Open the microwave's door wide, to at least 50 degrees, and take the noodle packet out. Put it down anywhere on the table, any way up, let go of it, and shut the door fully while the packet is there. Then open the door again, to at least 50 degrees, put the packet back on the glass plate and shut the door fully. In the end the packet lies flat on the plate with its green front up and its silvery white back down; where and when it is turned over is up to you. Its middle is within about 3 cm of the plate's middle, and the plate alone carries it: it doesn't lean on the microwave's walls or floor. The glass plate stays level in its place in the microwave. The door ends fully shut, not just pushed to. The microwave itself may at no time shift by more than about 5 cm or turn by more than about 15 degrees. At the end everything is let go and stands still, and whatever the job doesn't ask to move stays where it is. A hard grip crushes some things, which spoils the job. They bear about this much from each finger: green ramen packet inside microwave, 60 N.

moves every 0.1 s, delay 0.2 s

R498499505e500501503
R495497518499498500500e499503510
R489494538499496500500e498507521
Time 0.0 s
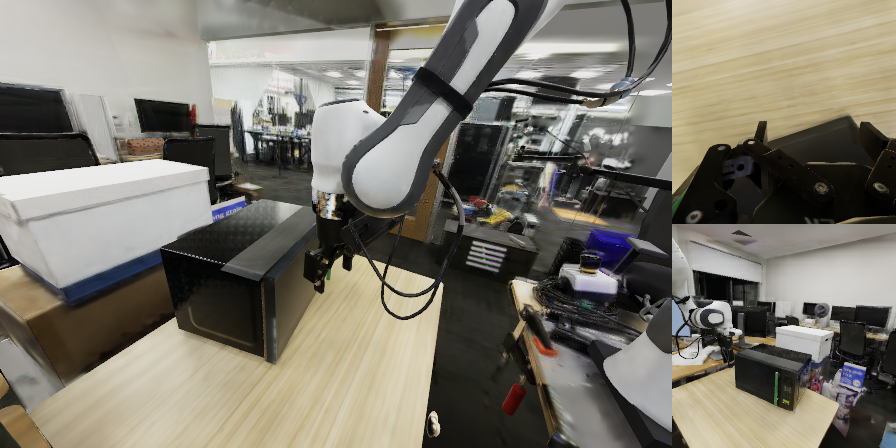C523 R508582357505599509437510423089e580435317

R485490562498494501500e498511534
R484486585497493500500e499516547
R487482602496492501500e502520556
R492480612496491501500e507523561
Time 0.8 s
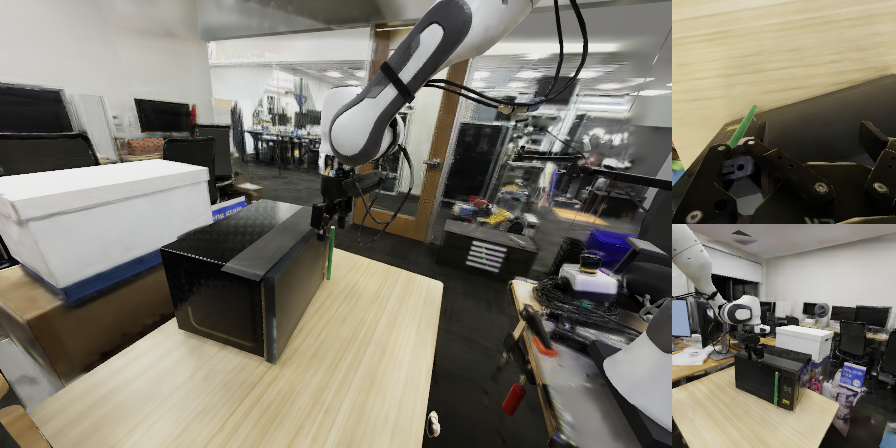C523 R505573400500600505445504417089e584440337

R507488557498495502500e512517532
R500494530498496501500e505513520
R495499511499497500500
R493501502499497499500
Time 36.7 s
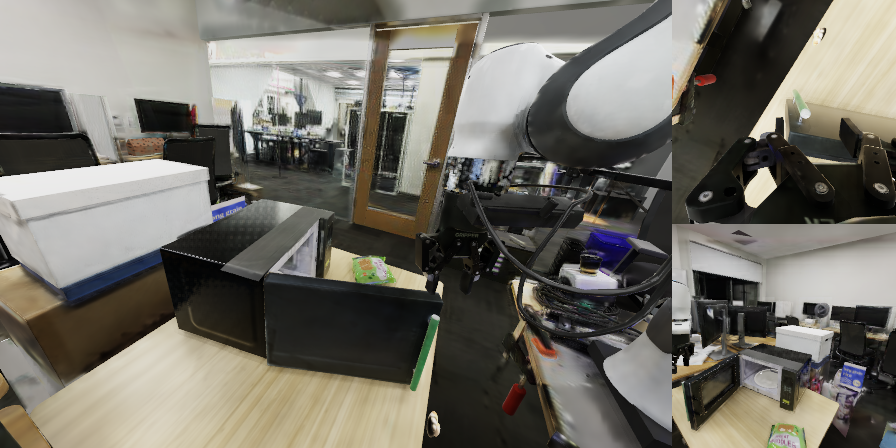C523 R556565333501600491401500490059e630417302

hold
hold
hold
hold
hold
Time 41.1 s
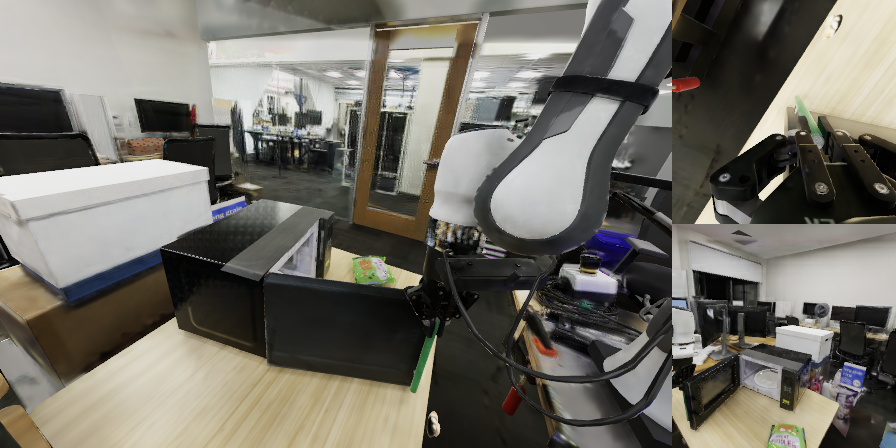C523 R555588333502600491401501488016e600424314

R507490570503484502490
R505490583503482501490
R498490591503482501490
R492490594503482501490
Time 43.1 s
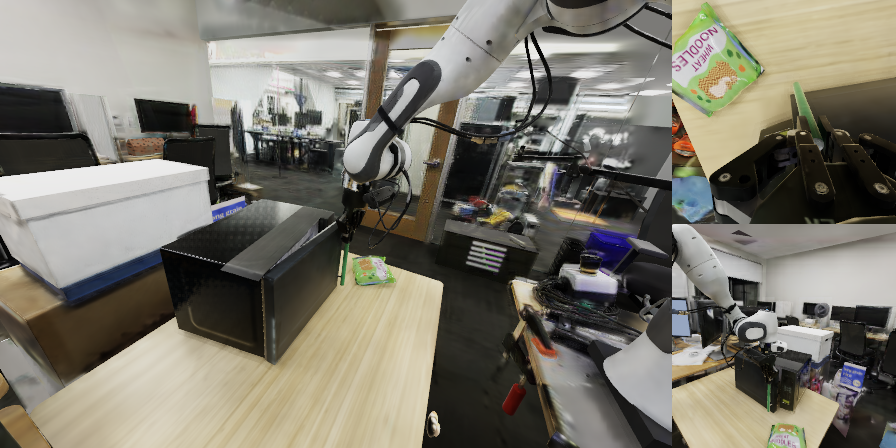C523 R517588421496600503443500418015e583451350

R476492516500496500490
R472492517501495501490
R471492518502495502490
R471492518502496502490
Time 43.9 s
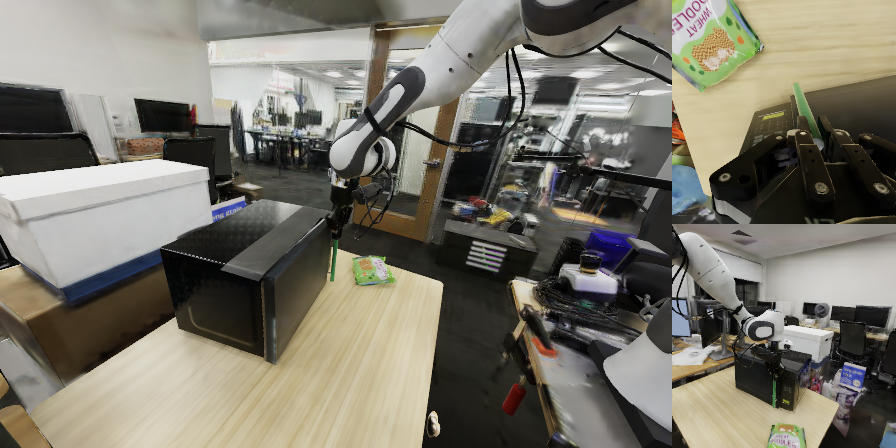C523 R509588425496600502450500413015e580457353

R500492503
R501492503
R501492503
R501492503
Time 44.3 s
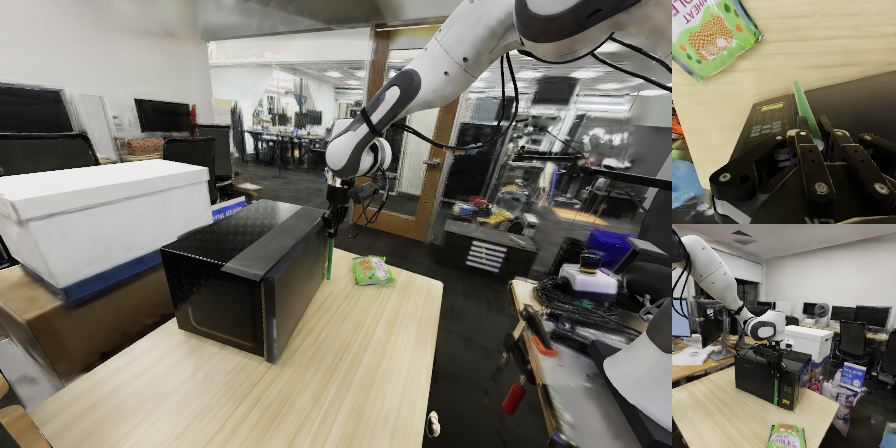C523 R506588427495600503451500413015e579458354

R501492503
R501492503
R501492503
R501492503
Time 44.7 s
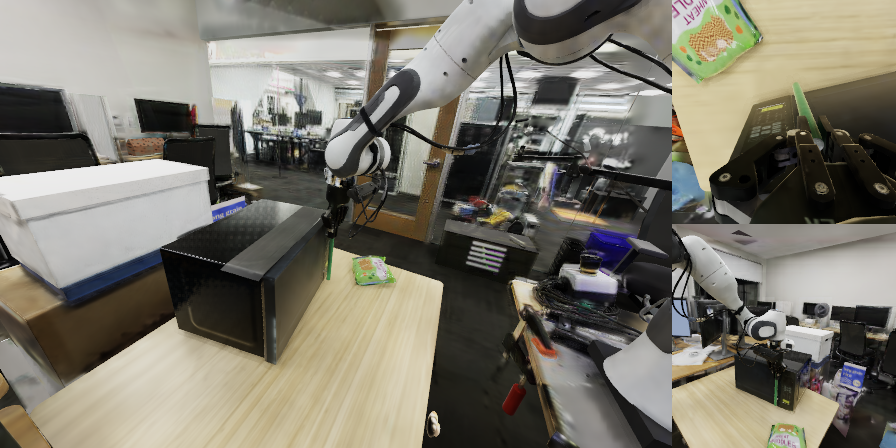C523 R506588427496600502451500413015e579459354

R501492503
R503492501
R505493500500502500490
R512493497500504500490
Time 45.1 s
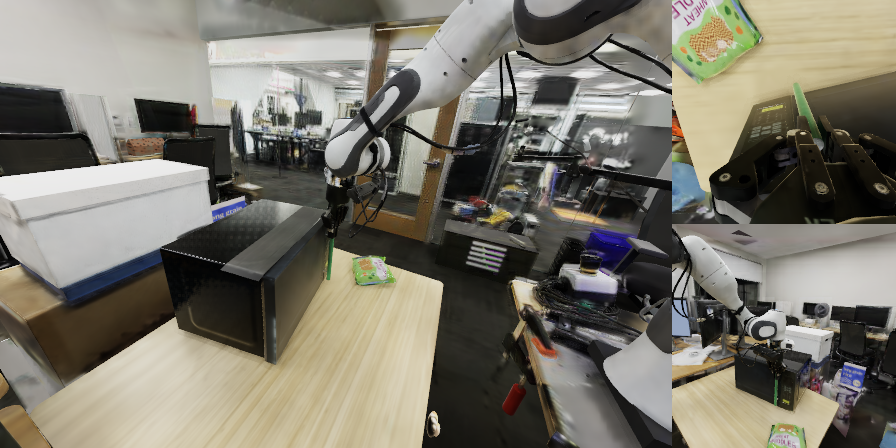C523 R506588427496600502451500413015e579459354

R519493494500505500490
R532493487500508500490
R544493480500510500490
R559493469500513500490
R569493460500515499490
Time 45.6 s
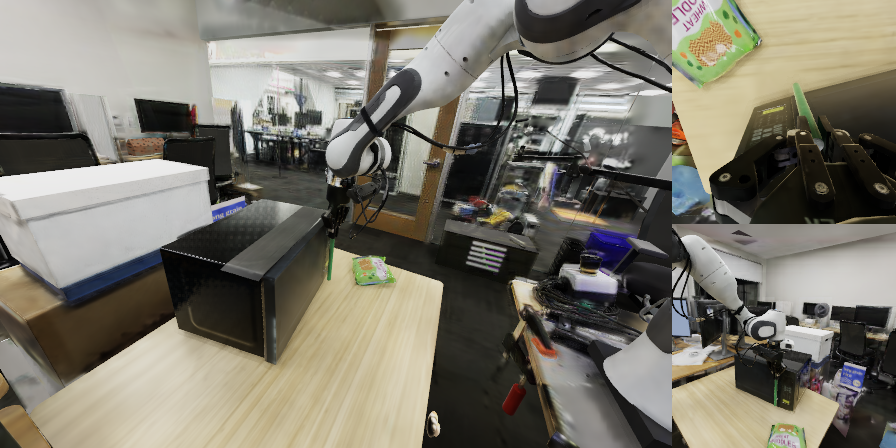C523 R507588426496600502447500415015e580457353

R576493449499517499490
R575493444500517499490
R572493436500518500490
R570492429500519499490
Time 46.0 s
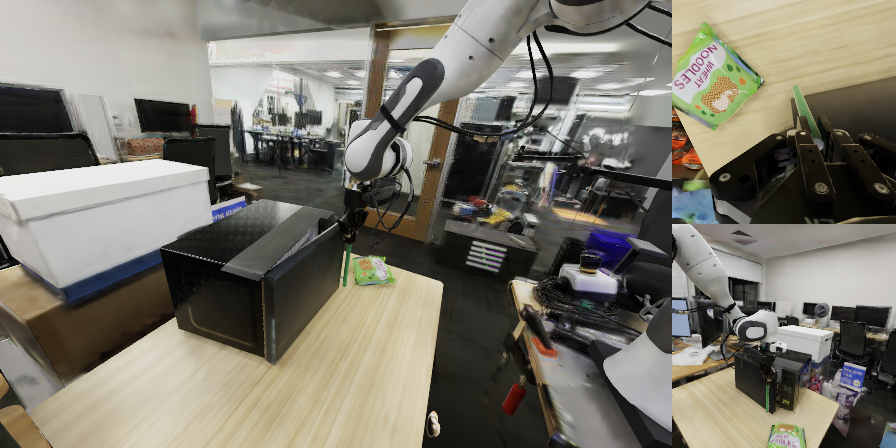C523 R520588419499600501436500423015e584450350

R566492421499519500490
R562492415499519500490
R555492408499520500490
R548492404499520500490
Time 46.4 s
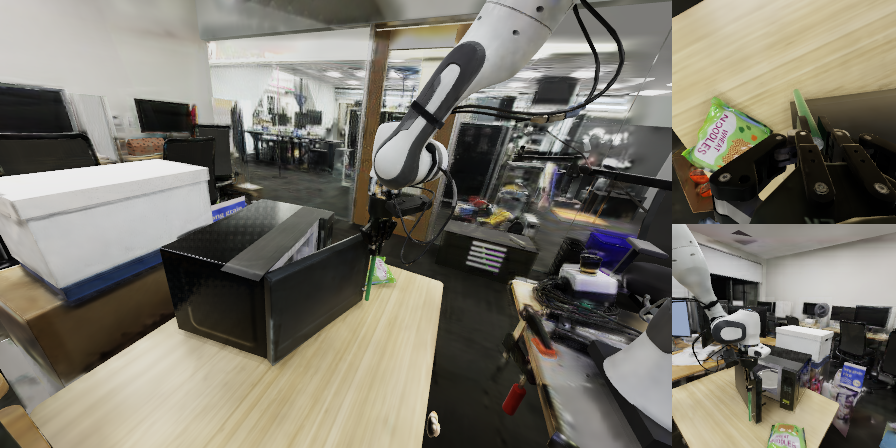C523 R540588400502600498421500439016e591438341

R539492400499520500490
R531492398499520501490
R521492397499520501490
R513492398499520502490
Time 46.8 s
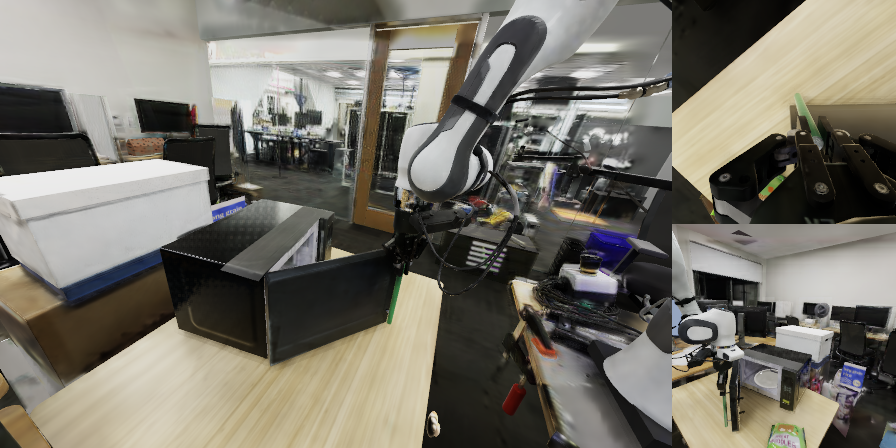C523 R553587376504600495409502458016e597429331

R505492406499518503490
R499492416500517503490
R497492438502514504490
R497493457503511504490
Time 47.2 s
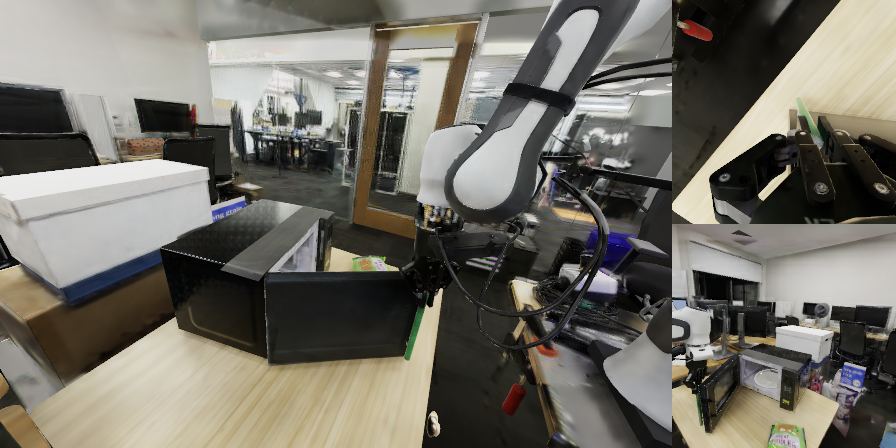C523 R557587348505599490403503477016e600425320

R499493478503507504490
R501493491503504504490
R502493498503502504490
R502493499503502504490
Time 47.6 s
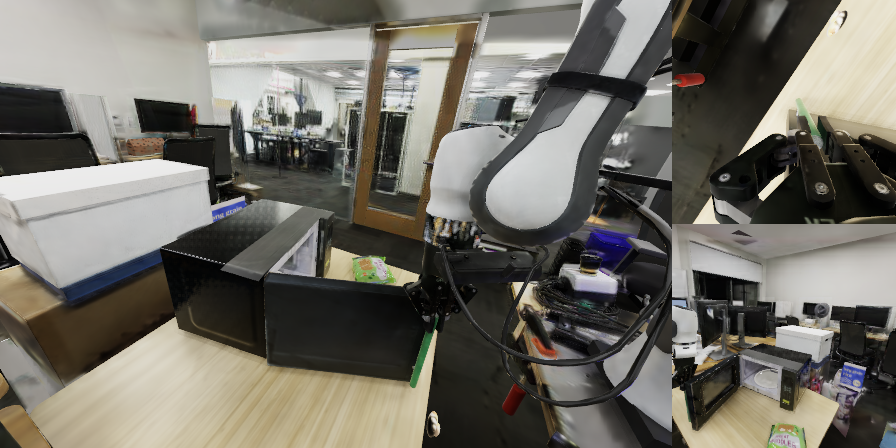C523 R556587335504599489401503487016e601423315

R502493499503502504490
R502493499503502504490
R503493500502501503490
R503493501
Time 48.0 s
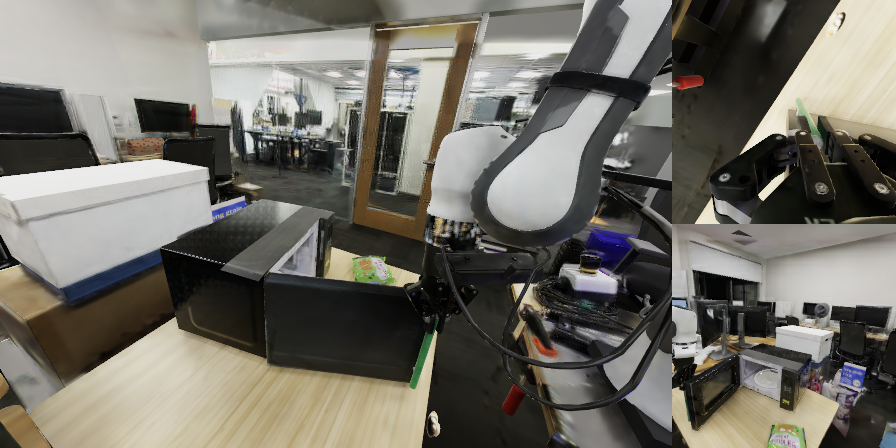C523 R556587334504599489401502488015e601423315

R503493502
R503493502
R503493502
R503493502
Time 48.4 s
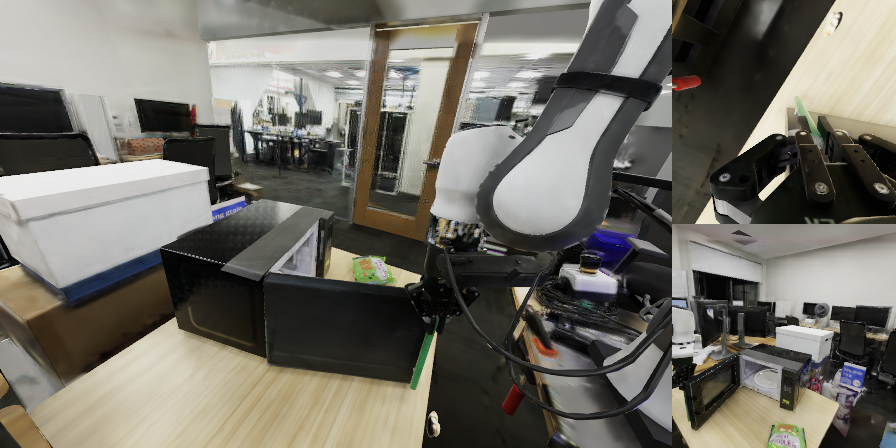C523 R555587334502600491401501489015e601423314

R503496501500500500522
R502498499500500500522
R502492499500500500523
R505490497499500498514
R510479495498500496506
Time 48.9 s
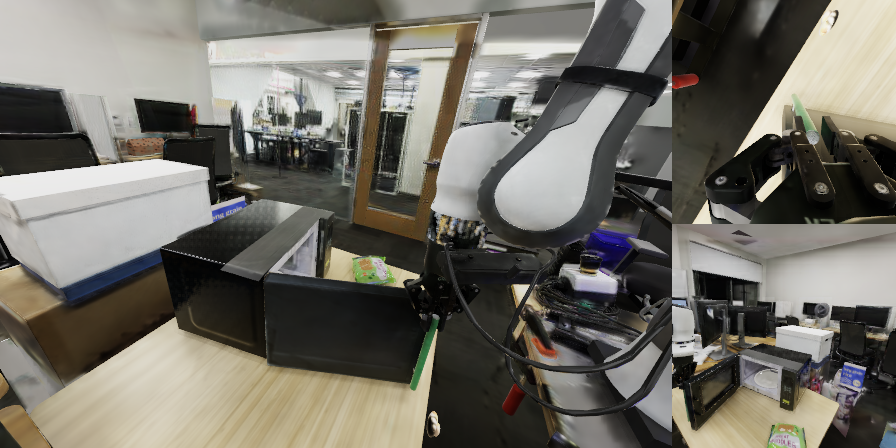C523 R554585335500600492401499489028e604422313

R513468494497499495500
R512460503498498495505
R512456512498496495500
R510469537499491495514
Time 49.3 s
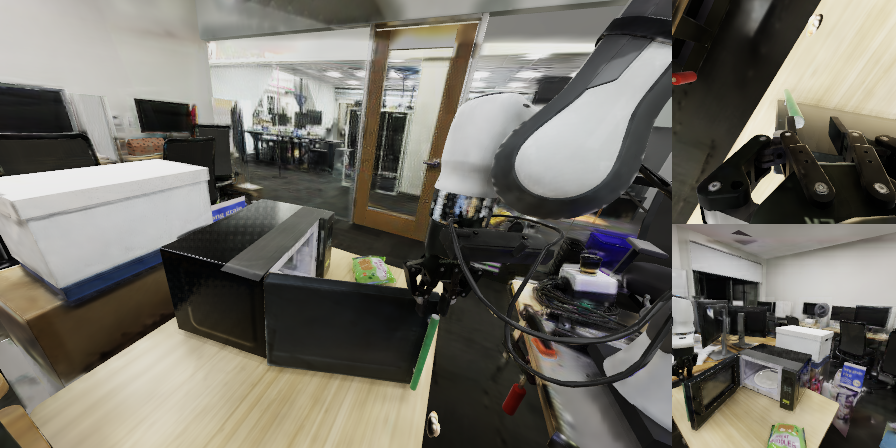C523 R552578335498600492401497490039e612419309

R507483560499488495510
R505502579496487494516
R504518589493487493508
R506537589485494494507
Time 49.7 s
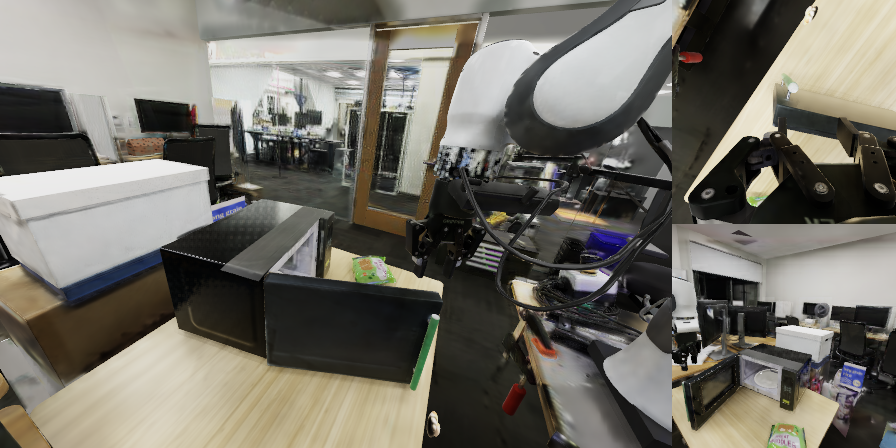C523 R552562341496600493401495484054e628417303

R509553585479501495500
R510567582475507499500
R510575582473509503500
R511582585475510509500
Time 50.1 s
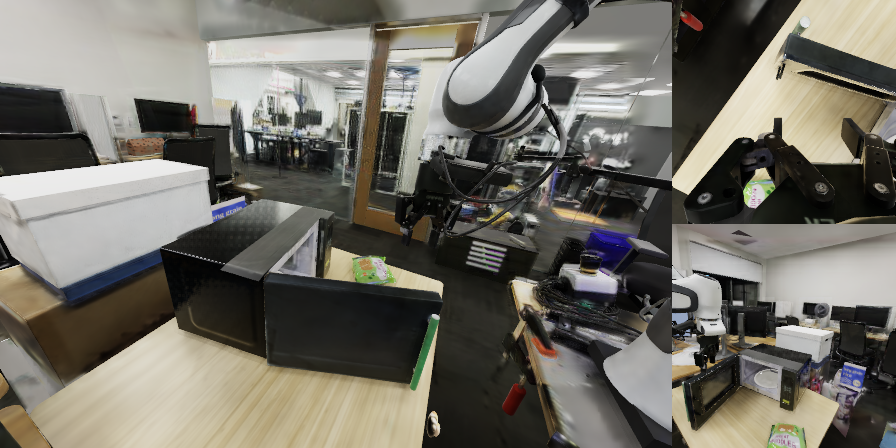C523 R552560364493599485403490480062e621418312

R512585588478510513500
R515588592483510518500
R517590593488509522500
R520591592494508525500
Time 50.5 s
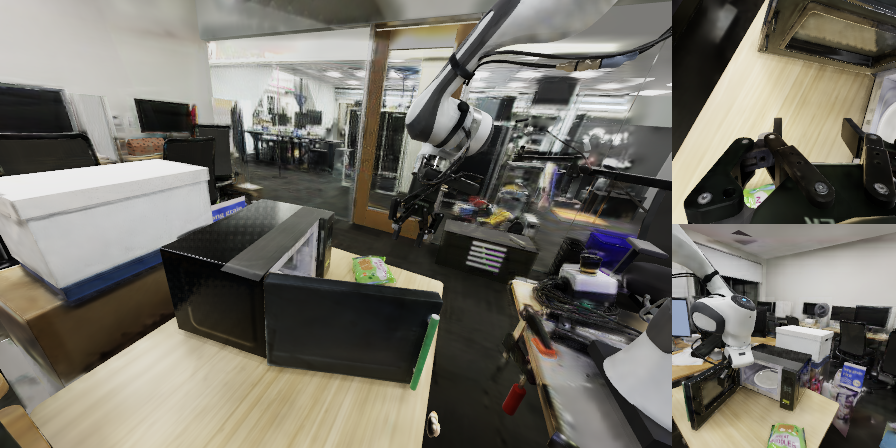C523 R553572392474590466404471499062e605429336

R523592590498507526500
R529592587504505527500
R532592585509504527500
R537592579514503527500
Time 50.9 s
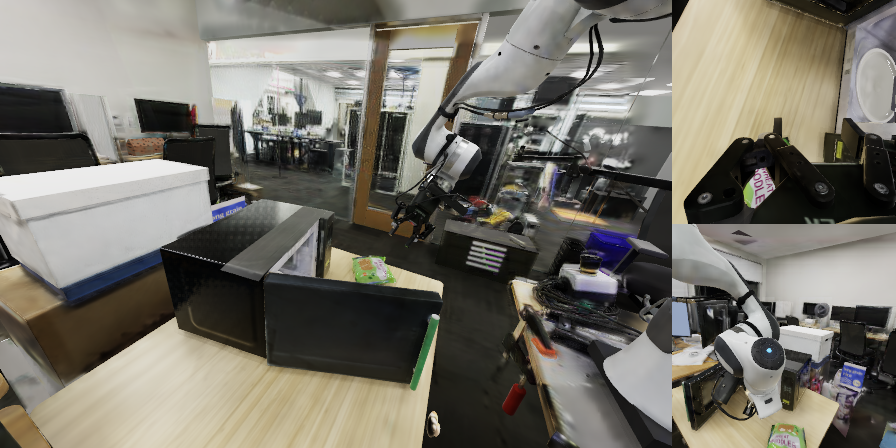C523 R557583418450580468414449508062e604443358

R539591574517503526500
R534584554515501521500
R527577536511500516500
R515566514505499510500
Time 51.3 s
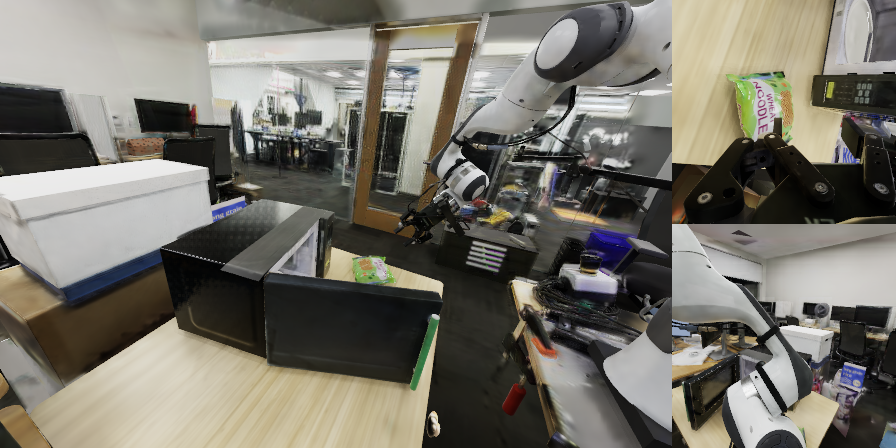C523 R568596449425565487434425499062e617464376

R505558499500499505500
R500553489497499502500
R500551484496498500500
R503551481495499500500
